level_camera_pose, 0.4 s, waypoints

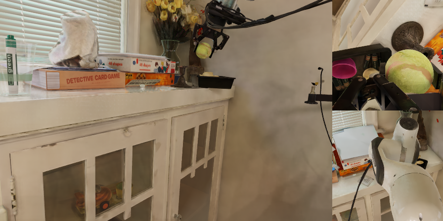R 143 -63 931, -27 92 28, -96 -27 -6, 64. Camera 80, 1 19 98, 100 -6 0
R536484483473592528404473494064

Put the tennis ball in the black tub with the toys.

R542490494473591532404472500023
